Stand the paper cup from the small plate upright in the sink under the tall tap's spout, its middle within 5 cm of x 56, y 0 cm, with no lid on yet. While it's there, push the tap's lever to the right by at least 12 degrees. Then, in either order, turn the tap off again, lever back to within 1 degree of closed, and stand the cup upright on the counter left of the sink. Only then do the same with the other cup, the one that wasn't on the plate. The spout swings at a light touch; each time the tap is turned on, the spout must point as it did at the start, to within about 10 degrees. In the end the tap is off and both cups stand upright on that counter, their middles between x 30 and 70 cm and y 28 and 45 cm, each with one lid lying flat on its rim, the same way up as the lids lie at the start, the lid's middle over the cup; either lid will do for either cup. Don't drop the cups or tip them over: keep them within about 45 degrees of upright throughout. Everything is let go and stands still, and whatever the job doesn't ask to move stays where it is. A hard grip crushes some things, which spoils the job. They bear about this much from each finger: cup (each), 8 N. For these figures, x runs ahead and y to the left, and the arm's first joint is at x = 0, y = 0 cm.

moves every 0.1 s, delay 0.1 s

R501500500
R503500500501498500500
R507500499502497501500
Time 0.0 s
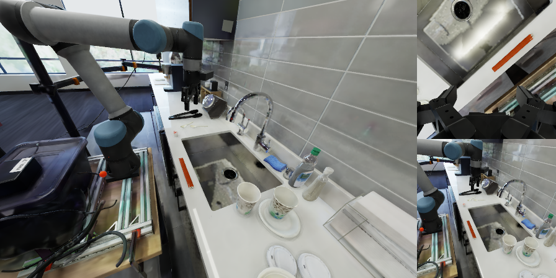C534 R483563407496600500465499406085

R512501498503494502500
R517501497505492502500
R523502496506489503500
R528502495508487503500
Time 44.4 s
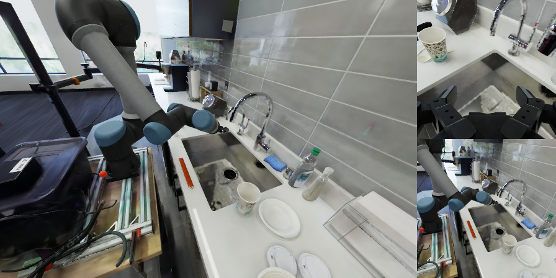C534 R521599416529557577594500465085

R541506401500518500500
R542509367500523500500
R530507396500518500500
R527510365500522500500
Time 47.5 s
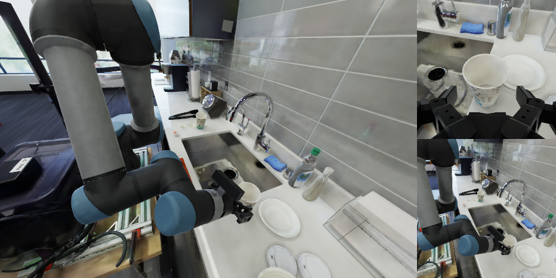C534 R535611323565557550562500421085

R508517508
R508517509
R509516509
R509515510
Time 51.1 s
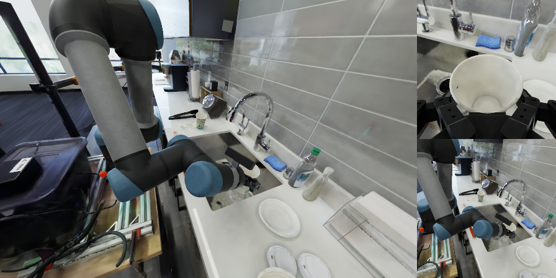C534 R543603344559557557570500428077

hold
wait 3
R503509509500497500500
R509531536500490500500
R513562576499479501500
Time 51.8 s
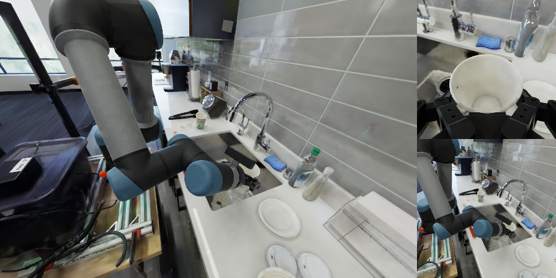C534 R543604345558557558571500429077

R512596622499467501500
R509585608499471501500
R504565583499478500500
R493579604500473500500
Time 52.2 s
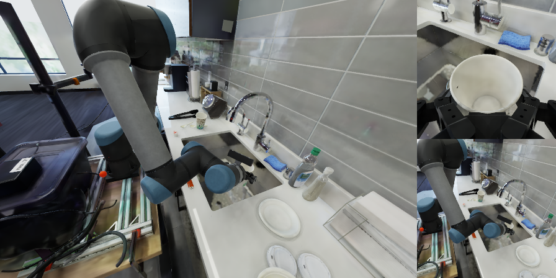C534 R546622369543558569585500447077

R477598631500467500500
R478585614500471500500
R480565587500478500500
R468570595500476500500
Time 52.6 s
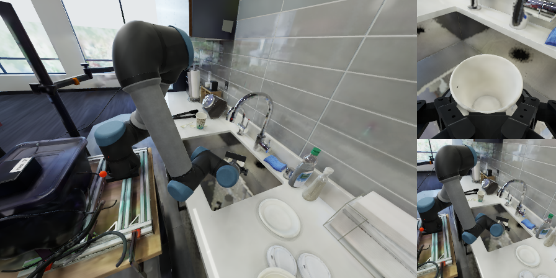C534 R543642395526558577595500468077

R458573598500475500500
R463561581500479500500
R465553569500482500500
R475535544500488500500
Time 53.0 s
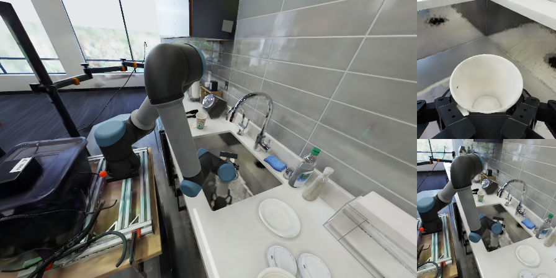C534 R535656416512558581599500485077

R484522526500493500500
R491513514500496500500
R496507507
R498504503
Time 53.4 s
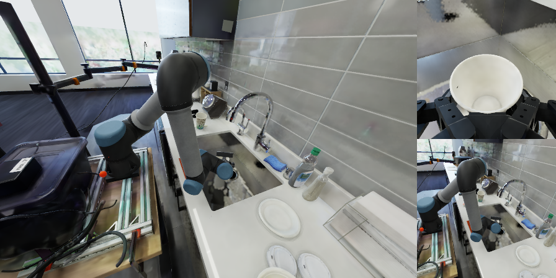C534 R531661422507557582600500491077

R499503502
R499502501
hold
hold
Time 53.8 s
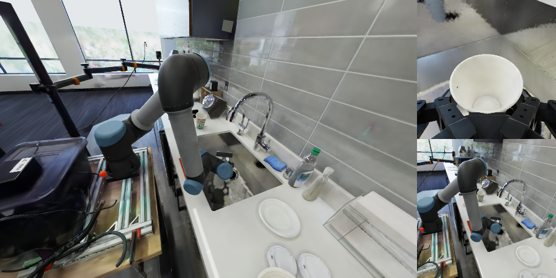C534 R531662422507557582600500492077

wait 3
R501503499
R501506499
R500509497
R500511495
R500510494
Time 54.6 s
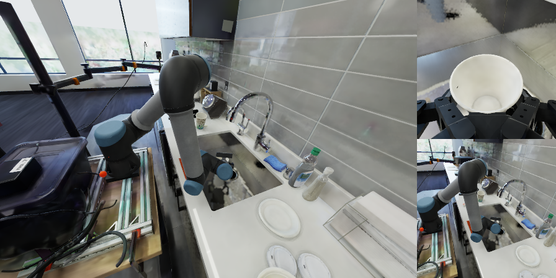C534 R531663422507557582600500492077

R500509494
R500506495
R500504496
R500503497500500500508
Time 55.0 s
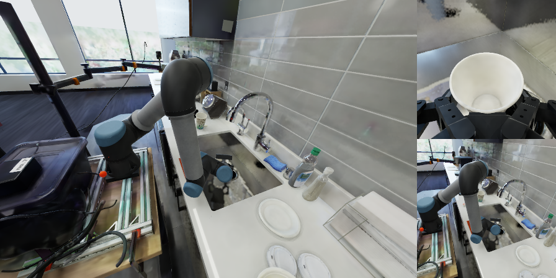C534 R530665421507557582600500492077

R500502498500500500508
R500501498500500501508
R500501499500500501508
R499495490
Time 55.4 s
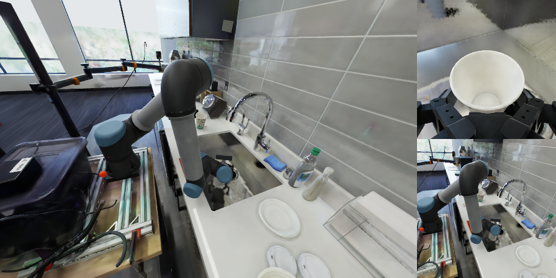C534 R530666420507558582600500492085

R498489482
R498483474
R498478468
R502472464500502499500
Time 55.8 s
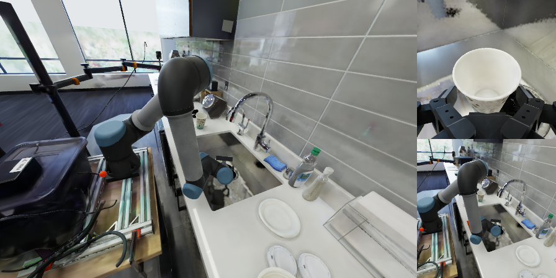C534 R530664416506558582600501492085

R506466462500504499500
R523457469499511499500
R538450477498516500500
R553444486497522500460
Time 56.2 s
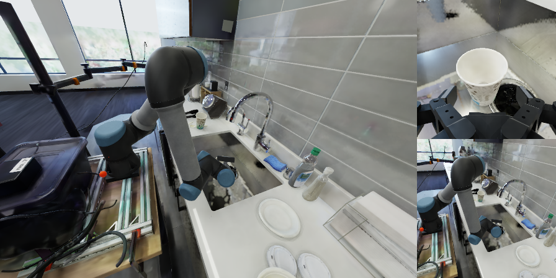C534 R533656408511558581599500487085

R563440493497526500460
R570437497497528500460
R555450500498522500490
R556449502499522500460
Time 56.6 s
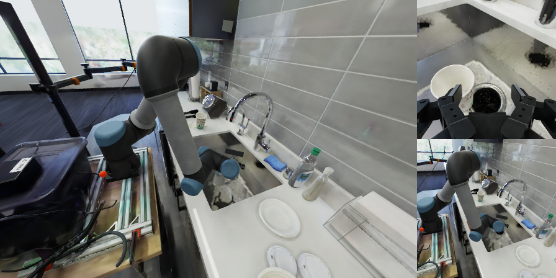C534 R548643405527561575594501466056

R558447503499523500465
R564443503498525500477
R569439503498528501477
R554451503498522500489
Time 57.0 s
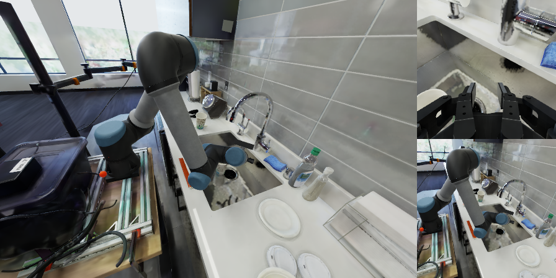C534 R562631405540562567586501449023

R556449503498522500500
R556449503498522500500
R561446504498524501500
R554455506499520501500
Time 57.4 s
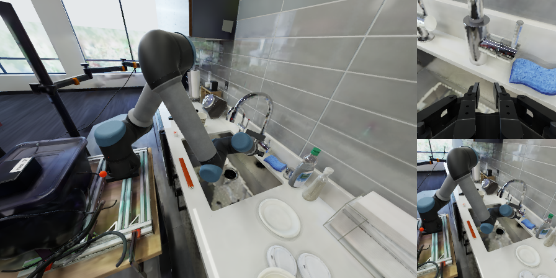C534 R576620405551564557574500433022

R545465509499515500500
R535475511500510500500
R524483510500506499500
R518490511
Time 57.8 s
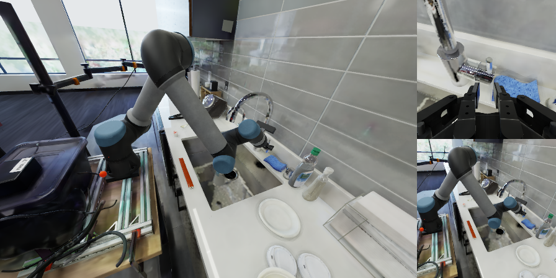C534 R586612407557565550565500424022

R515494512
R514496513
R514498514
R511498512
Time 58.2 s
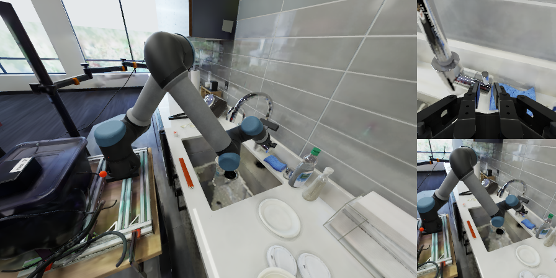C534 R590611409559565549564500423022

R510499512
R510499511
R509499510
R507500507
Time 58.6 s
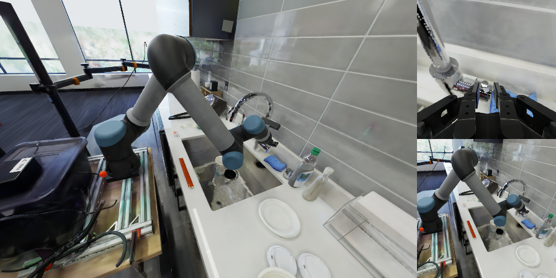C534 R593611411559564549564500423022

R505500505
R504502502
R504503499
R504504498
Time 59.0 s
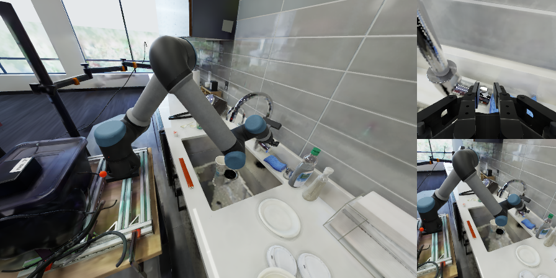C534 R594611412559564549564500423022

R503504498
R503504497
R503503497
R503503497
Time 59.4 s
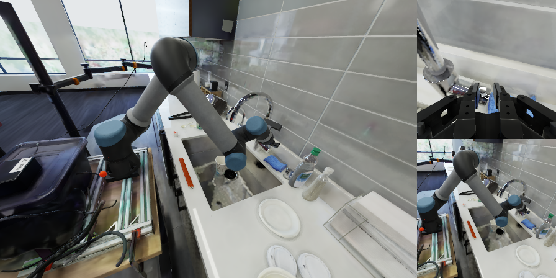C534 R595612411559565549564500423022

R503503497
R502503498
R502502498
R502502498
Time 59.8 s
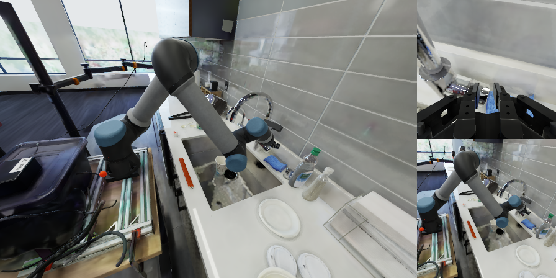C534 R596613410558565549564500423022

R502501499
R502502499
R502502499
R502502498
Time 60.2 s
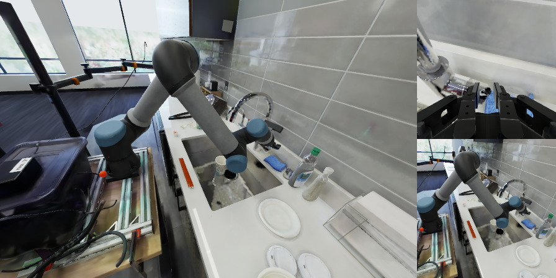C534 R596614410558565549564500423022

R502501498
R502501498
R501501499
R502501499
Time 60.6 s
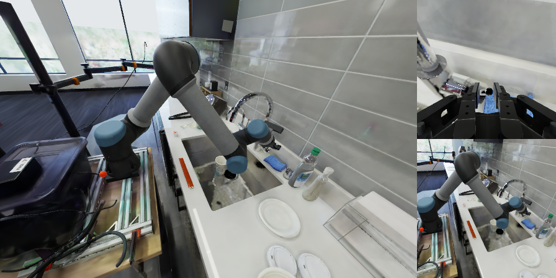C534 R596615409558565549564500423022

R502501499
R502501499
hold
hold
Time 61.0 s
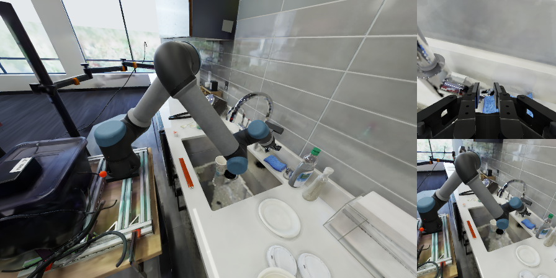C534 R597615409558565549564500423022

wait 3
R499496502
R497493504
R495490507
R493488509
R491487512
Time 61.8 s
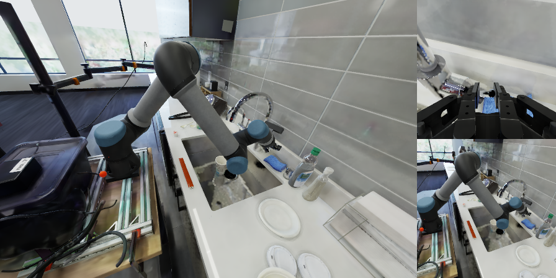C534 R596614409559564549564500423022

R490487514
R491490513
R492492511
R494495509
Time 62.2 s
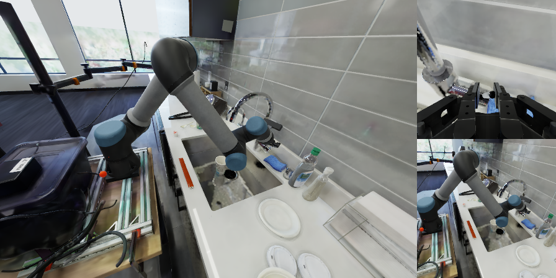C534 R595611411559564549564500423022

R494496508
R495497507
R495497507
R495498507
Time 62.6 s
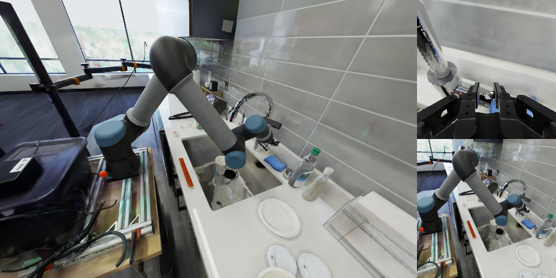C534 R594610413559564549564500423022

R495498507
R495498507
R495498507
R496498506
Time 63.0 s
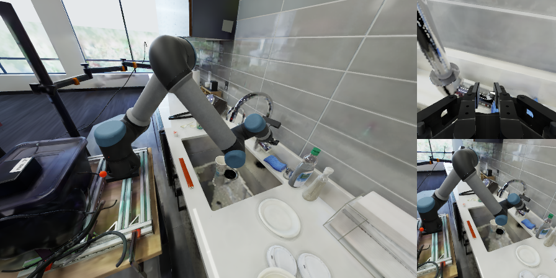C534 R594610413559564549564500423022

R496499506
R496499505
R496499505
R496500505
R497500505
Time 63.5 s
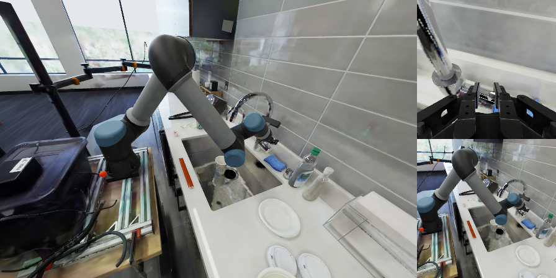C534 R593609414559564549564500423022

R497501504
R498501503
R498501503
R498501502
R498501502
R498501502
R498501503
R497500504
R497500504
R497500504
R497500504
R497500504
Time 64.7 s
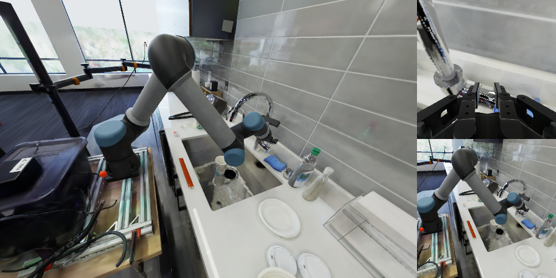C534 R593609414559564549564499423022

R497500504
R498501504
R498501504
R498501504
R498501504
R497499501500499501540
R497497498500499501540
R492492494501499501540
R488487491501499501540
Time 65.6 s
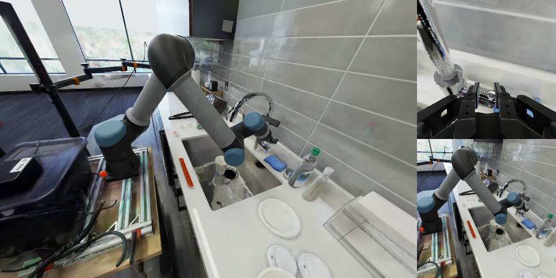C534 R592609414559565549564500423035

R485483488501499500540
R484482486500500500535
R487486489500500500523
R491490492500500500523
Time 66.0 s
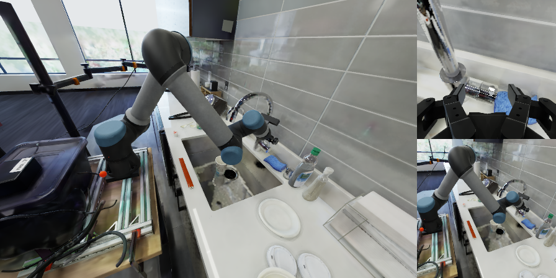C534 R589605412558564550565500424073

R495494495500500500512
R497497497
R499498498
R499499498
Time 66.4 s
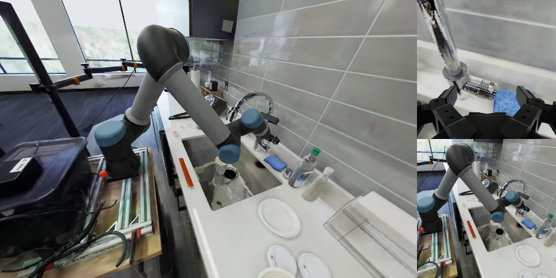C534 R588604411558565550565500424085

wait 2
R499501499
R496507498499498501500
R491516496498495502500
R485527493496492503500
R478538491495488504500
R470548489494485505500
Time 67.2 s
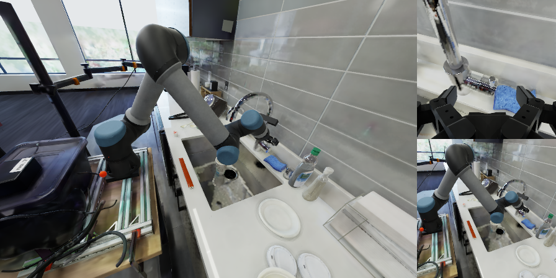C534 R585607409555566551568499427085

R463556488494481505500
R455562488495479506500
R448565488496476505500
R442566490498475505500
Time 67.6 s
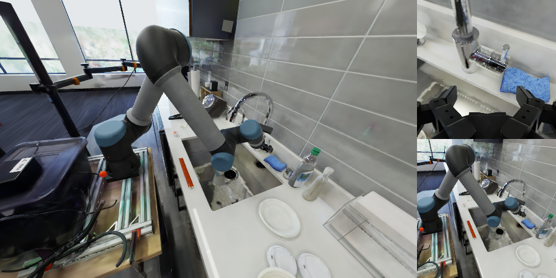C534 R576620406544571555579499438085

R437565491500474504500
R434562494503473503500
R431558496505473502500
R431552499507474501500
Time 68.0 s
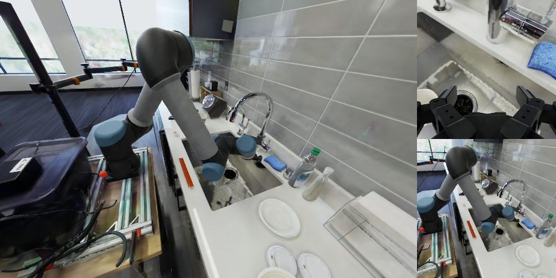C534 R561635404529572563590502457085

R431546501509476499500
R434540503510478498500
R438534505511480497500
R443528506511483496500
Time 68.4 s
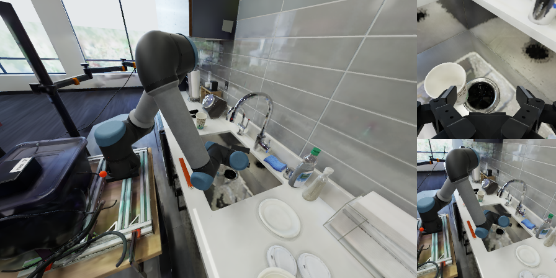C534 R545646404516567572597503476085

R449522507511485496500
R457517507510488496500
R465513506508491497500
R475510505506494498500
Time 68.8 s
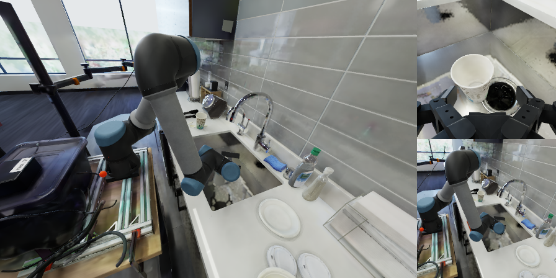C534 R533650405509560579599501488085

R484507504504496499500
R490505503502498499500
R495503502
R497503501
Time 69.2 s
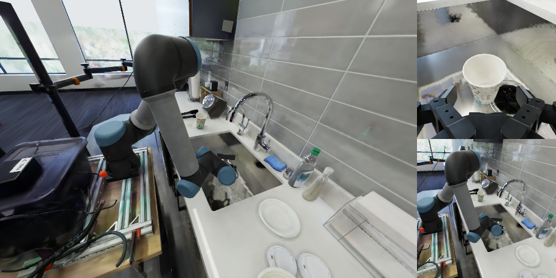C534 R530651406507558581600500491085

R498502501
R499502500
R499502500
hold
hold
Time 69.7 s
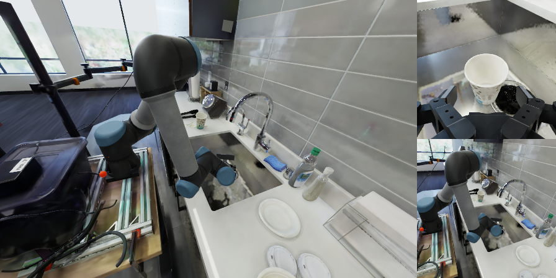C534 R529652406507558581600500492085

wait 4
R501504503
R501507506
R501511508
R501513510
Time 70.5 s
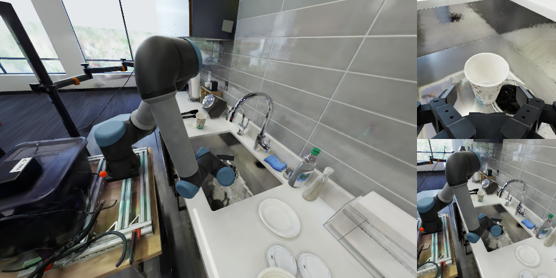C534 R529653407507558581600500492085

R501514511
R501515512
R501515513
R501515513
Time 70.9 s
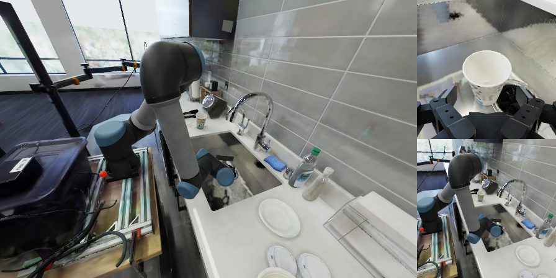C534 R529657409507558581600500492085

R502514514
R502513514
R502512515
R502512516
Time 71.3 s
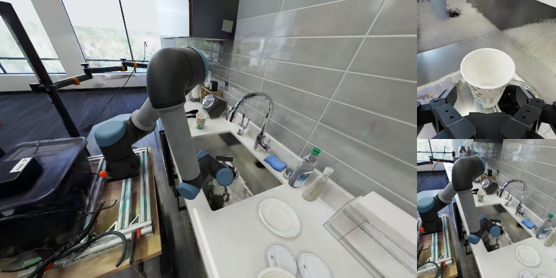C534 R529660412507558581600500492085

R502511516
R502511517
R503510517
R503509517
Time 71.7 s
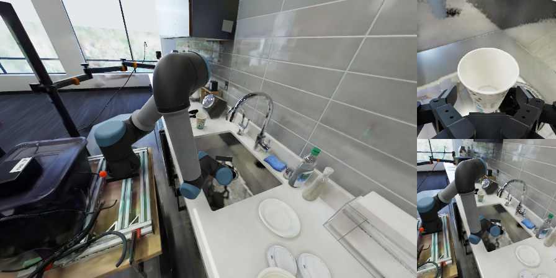C534 R530663416507558581600500492085

R503509518
R503509518
R502507514
R502505511
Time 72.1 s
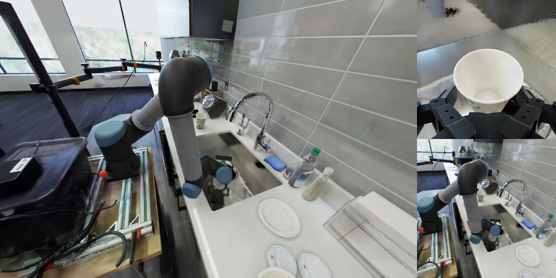C534 R530665420507558581600500492085

R501503507501500500492
R501501505501500500492
R501500503501500500492
R501500502
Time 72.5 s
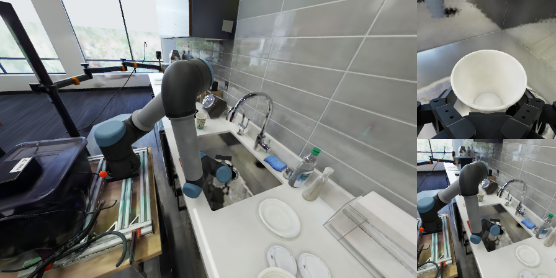C534 R530666421507557582600500491078

R501498502
R501496501
R501486500
R500476500
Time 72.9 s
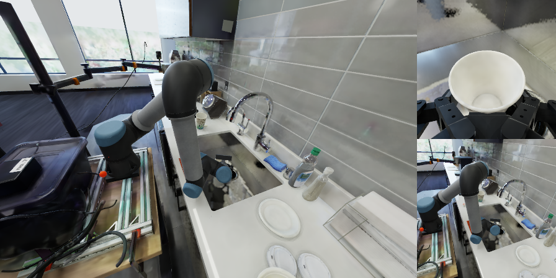C534 R530665422507557582600500491077

R497464502
R493455505
R480448513499499500500
R467444521499498500500
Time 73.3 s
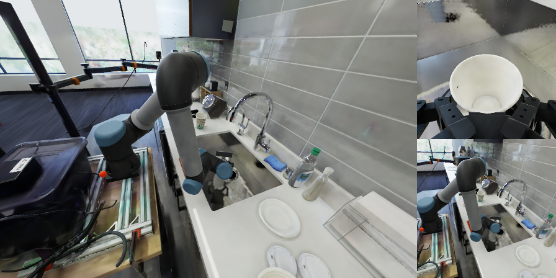C534 R529657422507557582600500492077

R455443530499497500500
R446443536500496500500
R441444539500496500500
R453458531
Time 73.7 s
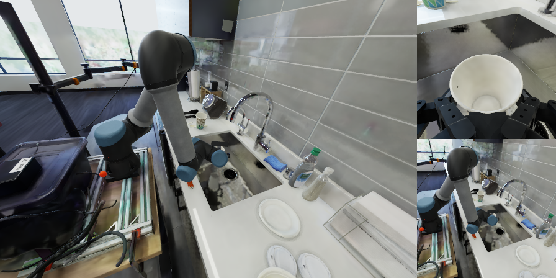C534 R519644430505557582600500494077

R451458531
R450457533500497500500
R445453536500497500500
R440449539500497500500
